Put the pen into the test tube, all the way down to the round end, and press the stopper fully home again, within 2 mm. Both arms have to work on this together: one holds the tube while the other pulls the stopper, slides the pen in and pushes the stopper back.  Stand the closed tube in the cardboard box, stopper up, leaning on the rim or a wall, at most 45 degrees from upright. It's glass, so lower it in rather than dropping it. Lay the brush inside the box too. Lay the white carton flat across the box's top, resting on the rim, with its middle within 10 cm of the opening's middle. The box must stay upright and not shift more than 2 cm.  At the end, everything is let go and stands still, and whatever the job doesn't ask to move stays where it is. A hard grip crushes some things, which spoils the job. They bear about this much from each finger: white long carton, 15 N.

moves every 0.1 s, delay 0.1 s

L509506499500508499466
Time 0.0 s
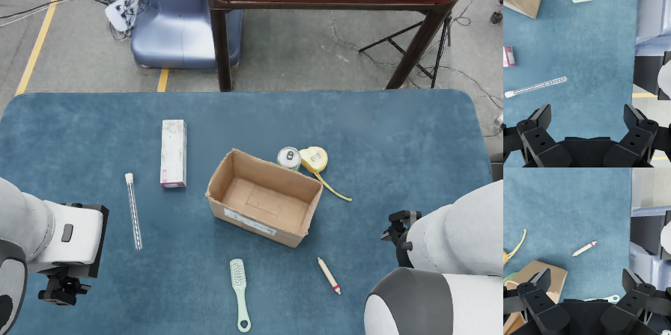C567 R556647267499600499494499400085e553563149 L431650269502600497500497400085e428562152

L518512499500516499466
L533522498500527498467
L544533497500536497483
L551541496498541496500
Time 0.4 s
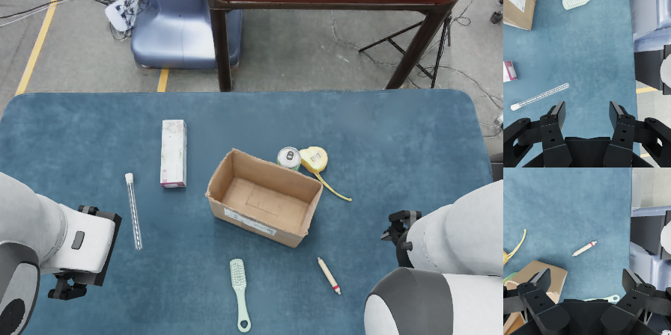C567 R556647267499600499494499400085e553563149 L438652269501600498478499403051e426562154

L554545495497544495500
L554545495496545495500
L554545496496545495500
L553544497495545496500
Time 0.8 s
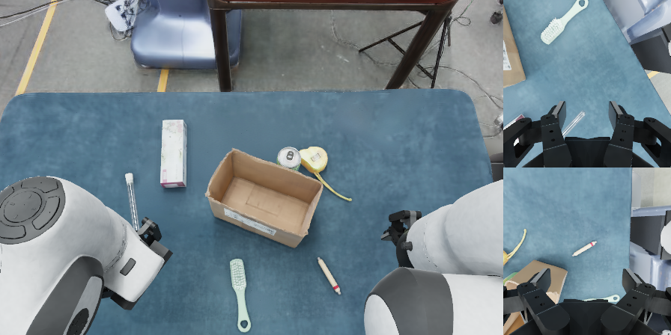C567 R556647267499600499494499400085e553563149 L454663268503600496436499423051e422559162

L553544497495545496500
L554544497494545497500
L554543498494545497500
L555542500494545498500
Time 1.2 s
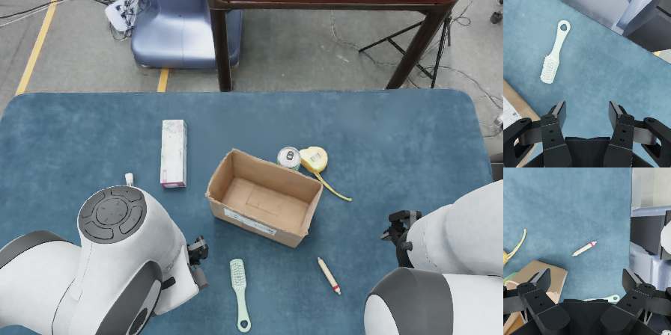C567 R556647267499600499494499400085e553563149 L469674266502600491407499462051e424556176

L555541502494545499500
L555541502494544499500
L555541502494543500500
L547536502494536500500
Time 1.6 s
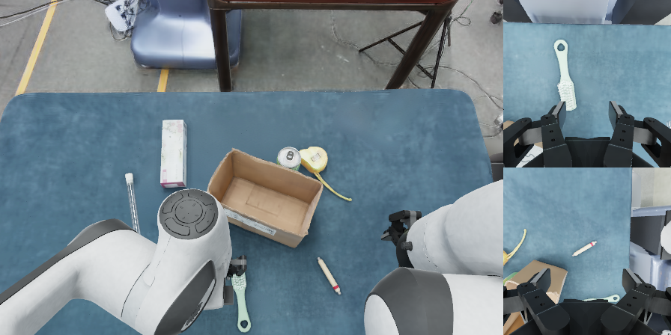C567 R556647267499600499494499400085e553563149 L484684265498599487400499508051e431555191

L540531502495529500500
L526521503496518500500
L515513503498510500500
L507507503499504500500
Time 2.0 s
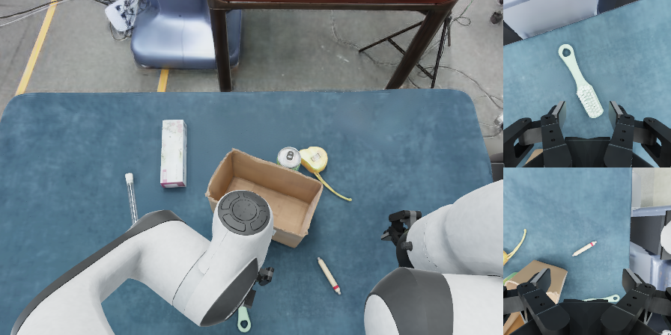C567 R556647267499600499494499400085e553563149 L493691266494599484405499532051e439556200

L503504502
L502503501
L502503501
L502503501
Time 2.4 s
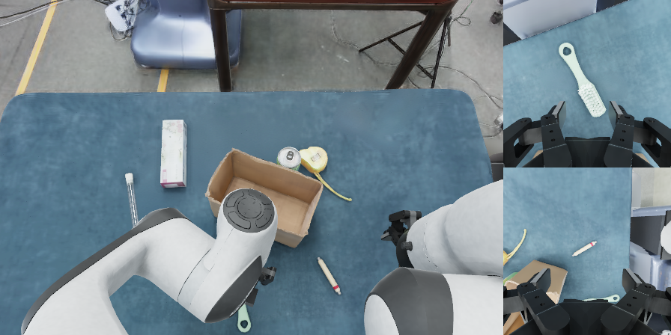C567 R556647267499600499494499400085e553563149 L493691266494599484406500533051e440556202

L502503501
L502503501
L501503501
L500502501
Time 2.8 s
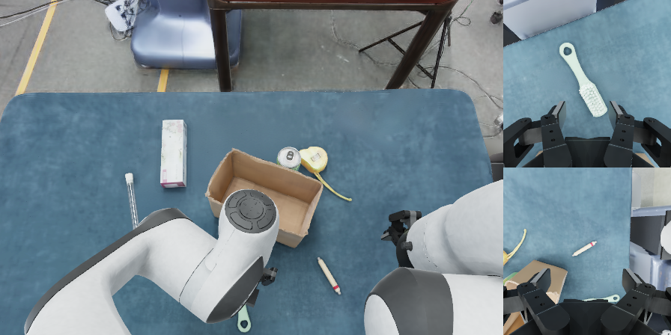C567 R556647267499600499494499400085e553563149 L494692266494599484406500533051e441556202

hold
hold
hold
hold
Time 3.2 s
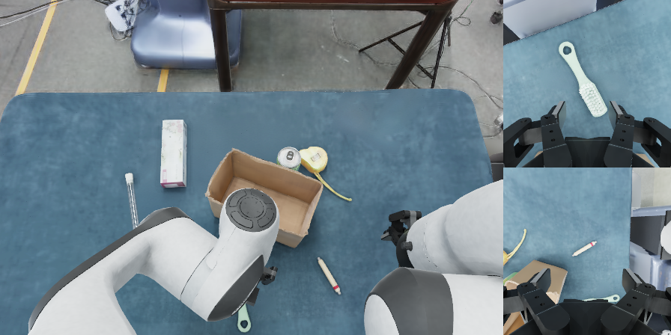C567 R556647267499600499494499400085e553563149 L494693266494598484406499533051e441556203

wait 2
L500507488
L501515477
L501524464
L500531454
L499534449
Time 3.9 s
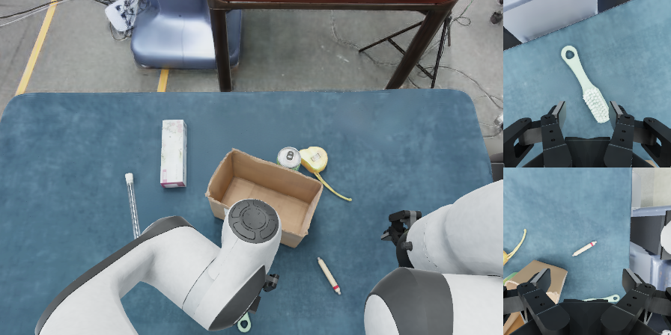C567 R556647267499600499494499400085e553563149 L495697260494599484406500535051e442557203

L499534448
L499534449
L499533451
L498532463
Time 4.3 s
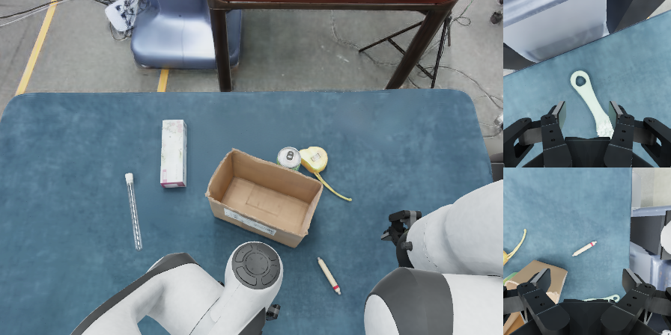C567 R556647267499600499494499400085e553563149 L496707246494598484406500535051e445557203

L496530473
L496524484
L496519491
L497514493
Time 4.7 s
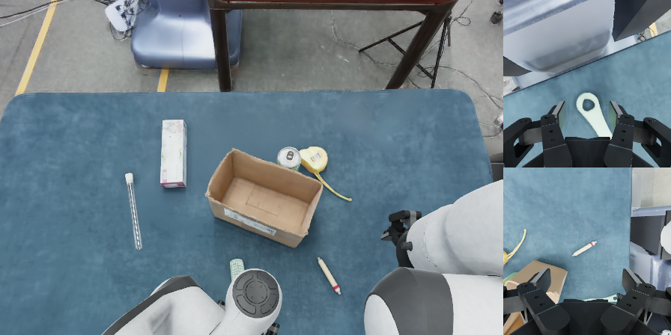C567 R556647267499600499494499400085e553563149 L496714241494598484406500535051e449559206

L498510494
L499507494
L499504495
L499502495
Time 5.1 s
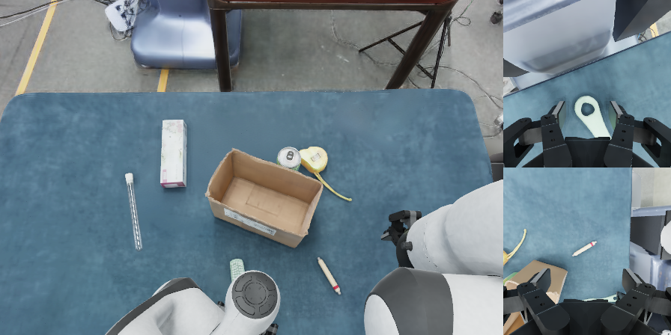C567 R556647267499600499494499400085e553563149 L496717241494598484406500535051e451560208

L499502495
L499502495
L499502495
L499502495
L499501495
L498501497
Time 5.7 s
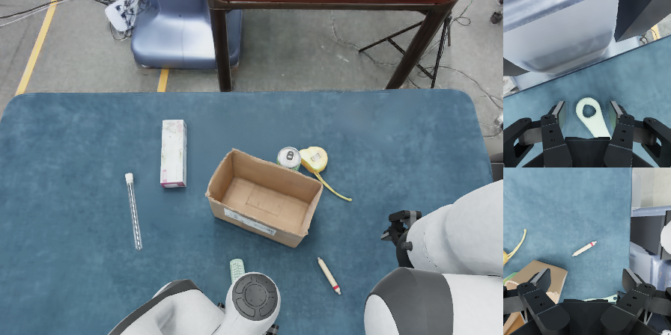C567 R556647267499600499494499400085e553563149 L496717239494598484406500533051e451560208

L498500499
L498500501
L499499502
L499499502
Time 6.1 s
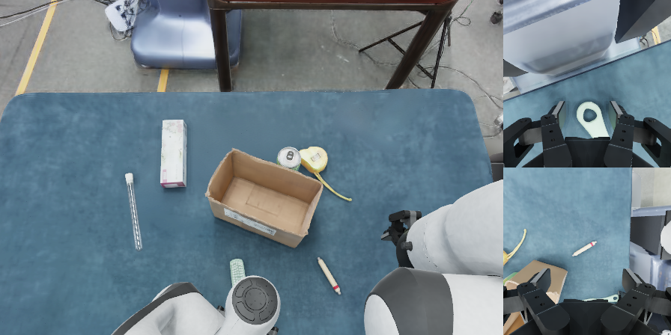C567 R556647267499600499494499400085e553563149 L496717239494598484406500533051e451560208

hold
hold
hold
hold
L500499501500501500460
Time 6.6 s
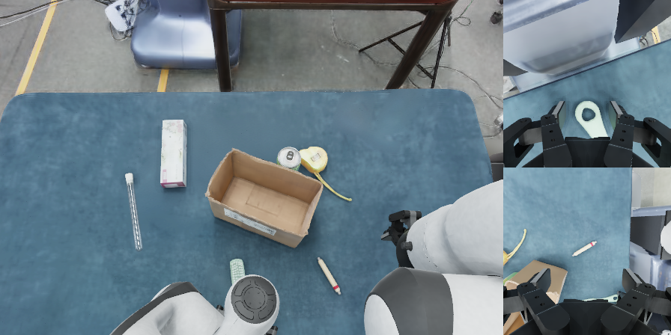C567 R556647267499600499494499400085e553563149 L495717239494598484405500533051e451560208

L500499501500501500460
L500499501500501500460
L500499501500501500466
L499499501500500500470
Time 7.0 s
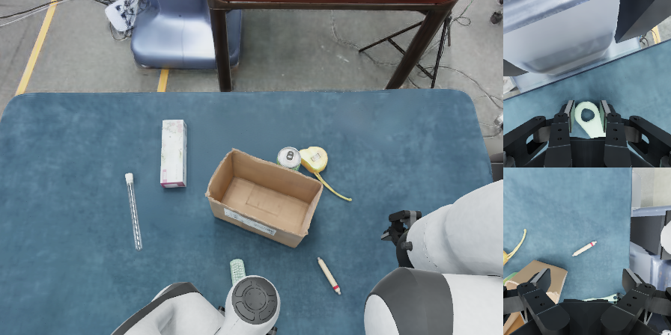C567 R556647267499600499494499400085e553563149 L496717239494599484406500533030e451560207

L499499501500500500470
L499499501500501500470
L500499500
hold
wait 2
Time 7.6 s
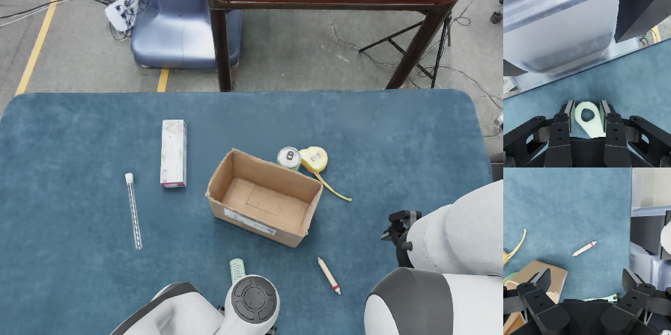C567 R556647267499600499494499400085e553563149 L496717239494599484406500533030e450559206

L500485501500499500490
L501470503499498500490
L505447512498489501490
L509427522497480501490
L513413533496470501490
L516407538495465501490
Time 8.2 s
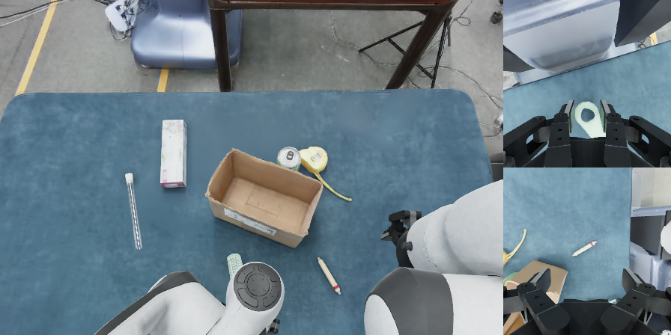C567 R556647267499600499494499400085e553563149 L497702244495598481402499520030e443556199

L517409541494463500490
L519414542493463500490
L524429551493468500490
L529441560493472500490
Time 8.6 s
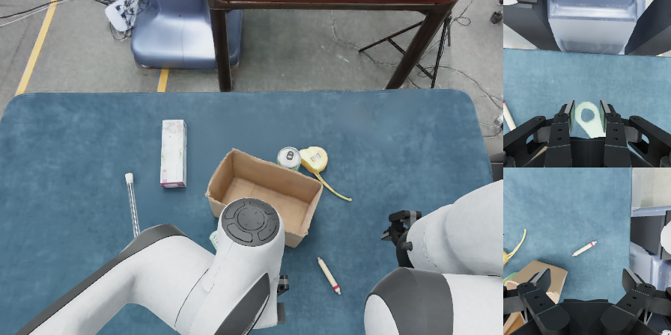C567 R556647267499600499494499400085e553563149 L501674258503597477401500486030e435554192

L535463571494480500490
L540482580494487501490
L544500586494492502490
L545511589494495502490
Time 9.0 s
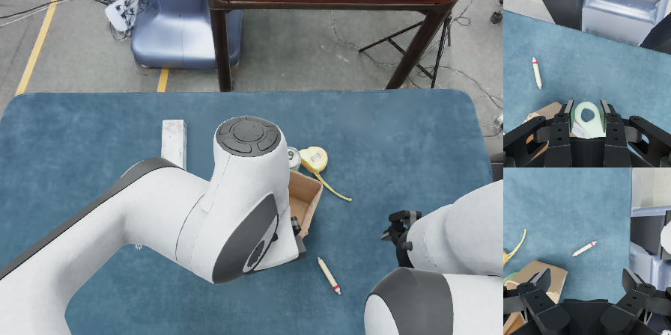C567 R556647267499600499494499400085e553563149 L508661279509597477404502471030e439557201

L539515577494497503490
L532513564495498503490
L521508540496499503490
L512503522497500503490
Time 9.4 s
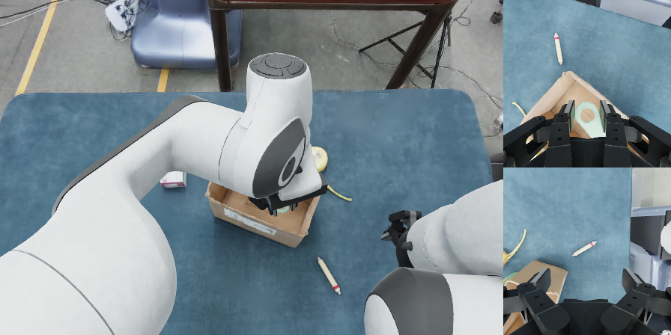C567 R556647267499600499494499400085e553563149 L517665299510596474405501468030e449562218

L505499510498500503490
L501498504
L500499502
hold
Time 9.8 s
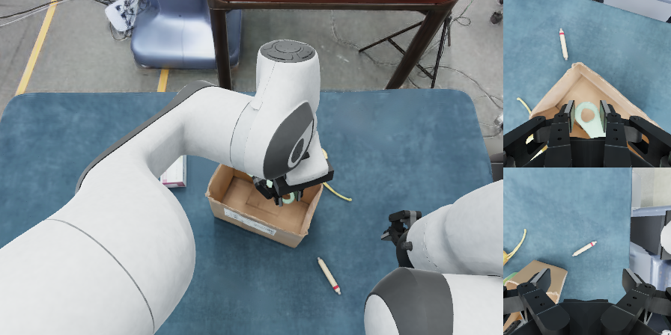C567 R556647267499600499494499400085e553563149 L518664301509596473405500469030e451565222

L500501502
L501502502
L502503502
L502503501
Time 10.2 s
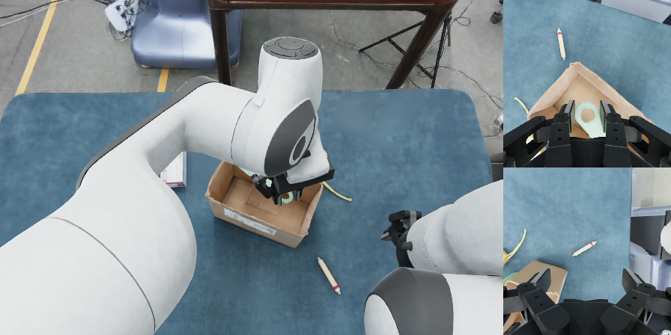C567 R556647267499600499494499400085e553563149 L518664302507596473405498469030e451565223

L502502500
hold
hold
L500498499
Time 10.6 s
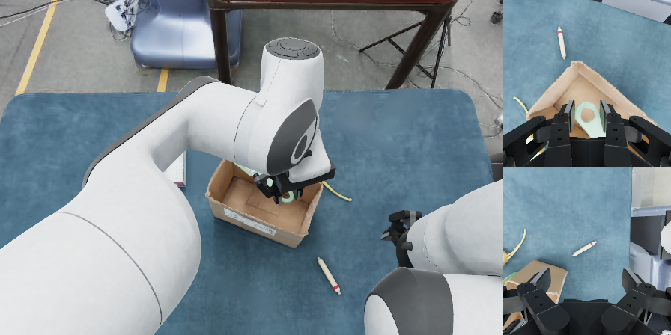C567 R556647267499600499494499400085e553563149 L518665302507596472405498468030e452566223

L499498499
L499498499
hold
hold
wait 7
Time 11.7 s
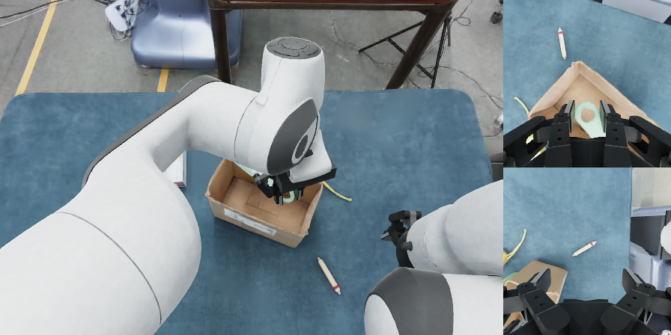C567 R556647267499600499494499400085e553563149 L518665302507596472405498468030e452566223

hold
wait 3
L499514499
L498527499500500499490
L498543499
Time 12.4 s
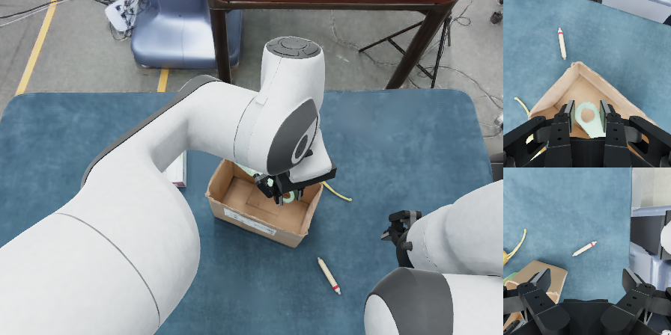C567 R556647267499600499494499400085e553563149 L518665301507596472405497468030e452566224

L500554501
L502561503
L504563504500501497490
L505563504500502497490
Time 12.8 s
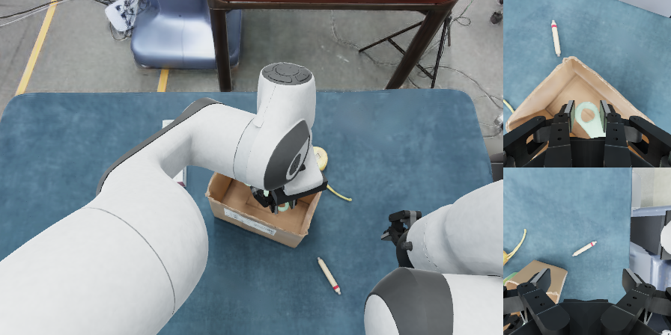C567 R556647267499600499494499400085e553563149 L517680300506596472405497467030e453568227

L505562505501501497490
L506560505501501496490
L506558504501501496490
L505550504500501496490
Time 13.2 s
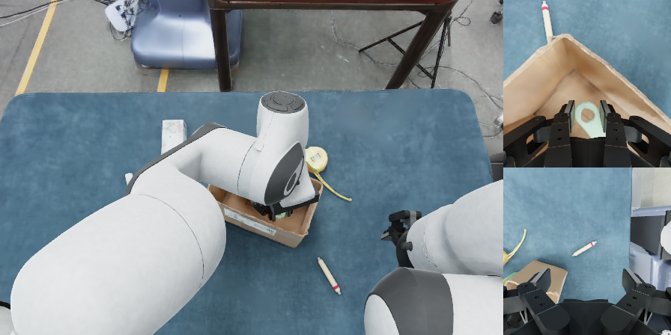C567 R556647267499600499494499400085e553563149 L516697300506596472405497468030e457573232

L505542504500500496490
L506535505500500496490
L506530505500500496490
L507521505500500496490
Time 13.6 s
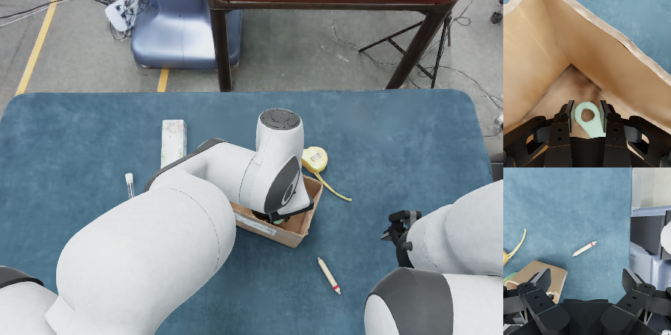C567 R556647267499600499494499400085e553563149 L516707300505596472405496469030e459577236

L507514505500500496490
L507509505501500496490
L507507506501500496490
L507507506501500496490
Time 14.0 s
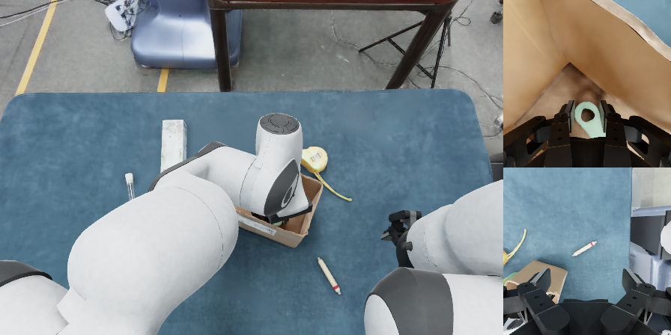C567 R556647267499600499494499400085e553563149 L516709300505596472405496469030e459578237

L507507505500500496490
L505507504500500497490
L504506504
L503504503
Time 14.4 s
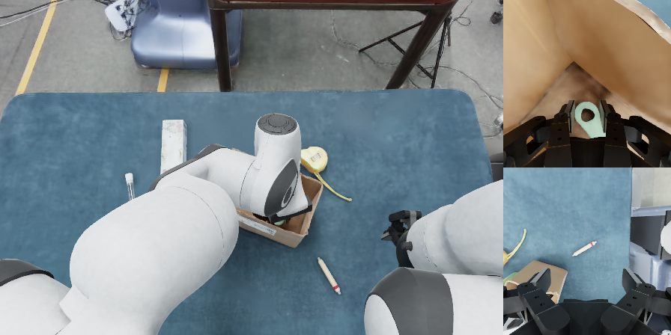C567 R556647267499600499494499400085e553563149 L517710301508596472405499469030e460579238

L502501503
L502499502
L501499501
hold
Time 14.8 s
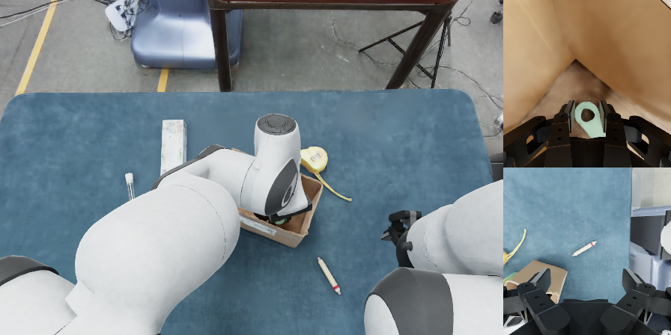C567 R556647267499600499494499400085e553563149 L518711302509596473405500469030e460579238

hold
hold
hold
L499499499500500500514
L499499499500500500513
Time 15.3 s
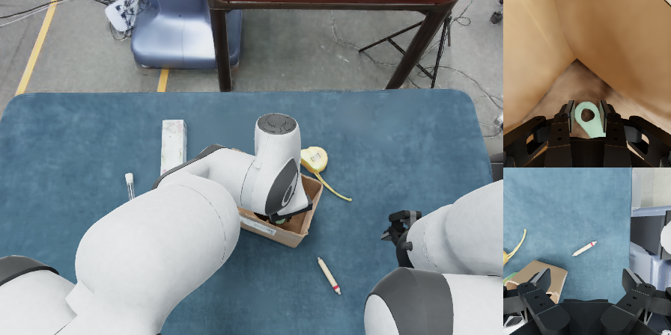C567 R556647267499600499494499400085e553563149 L518711302509596473405500469030e460579238

L499499499500500500513
L499500499500500500508
L497486497
L496472495
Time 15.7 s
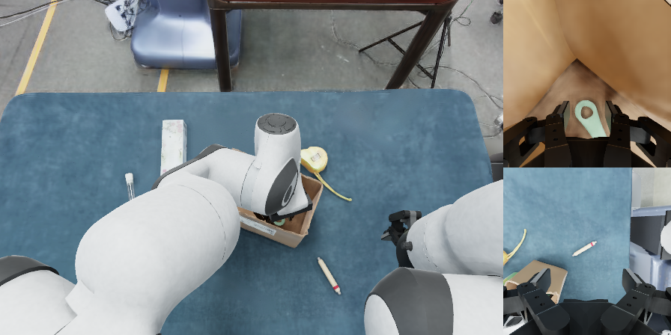C567 R556647267499600499494499400085e553563149 L518711302509596473405500469043e459579238

L495453494
L495437494
L494427494
L493424494
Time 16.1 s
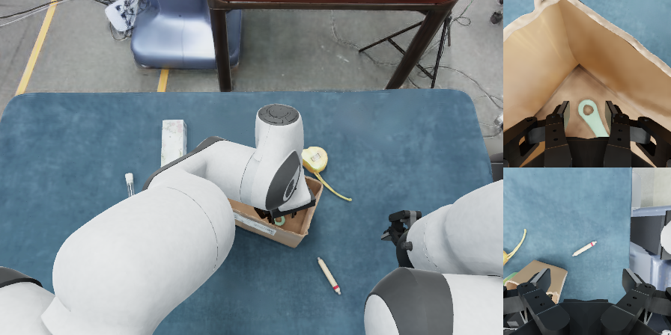C567 R556647267499600499494499400085e553563149 L519698301510596472405501470043e457574234

L492426495
L492429496500498502500
L484437497501490503500
L475443497501481503500
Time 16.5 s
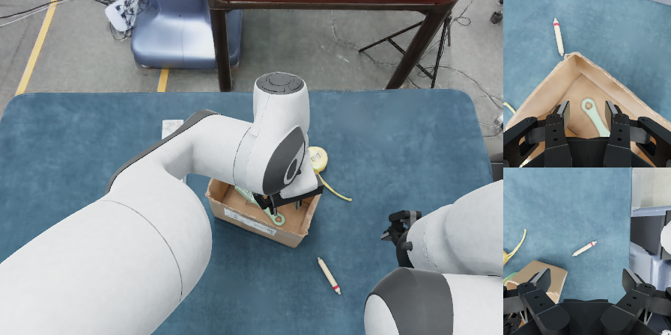C567 R556647267499600499494499400085e553563149 L518676301511596473405502469043e452567226

L461462497502470504500
L450478495502462504500
L443492491502456504500
L441499490503453504500
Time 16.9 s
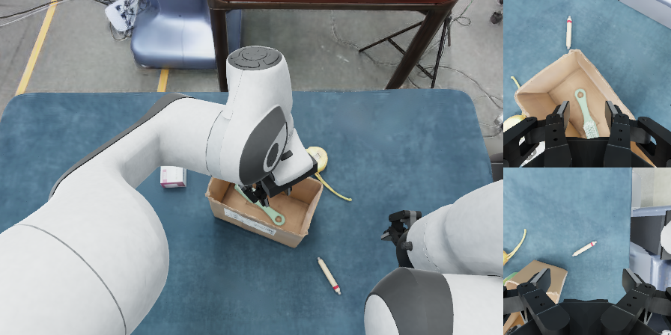C567 R556647267499600499494499400085e553563149 L508666303516596478420500440043e446562218

L441501488504452504500
L443500488504452504500
L444498487503452504500
L444497488503453504500
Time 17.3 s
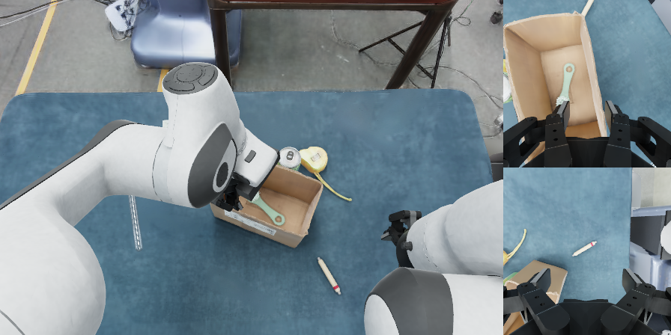C567 R556647267499600499494499400085e553563149 L492667303519598489456498410043e439558209

L444497489503453504500
L443498490503453505500
L442500491502453506500
L442501491502453507500
